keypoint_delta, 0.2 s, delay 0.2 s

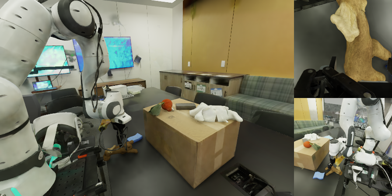R -200 500 656, 0 100 0, -16 0 99, 86. Camera 596, -2 30 95, 100 7 0

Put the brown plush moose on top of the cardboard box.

R502527503500501501500501501
